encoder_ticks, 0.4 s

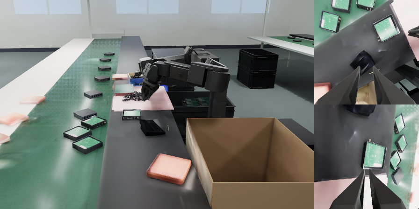R joints -79 12 85 -105 -54 7 71, 390 111 96, 36 41 -84, 88 13 45, 11. L joints 116 -75 -108 115 99 9 -74, 383 327 186, 30 -18 -94, -50 -86 0, 31. Camera 475 1723 650, -10 -93 -34, -99 10 0
1152,2182,3019,851,1436,2133,2856,11,3368,1195,824,3362,3170,2155,1206,31

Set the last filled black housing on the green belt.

1144,2148,3002,972,1272,2140,2865,10,3406,1200,779,3362,3174,2155,1218,32
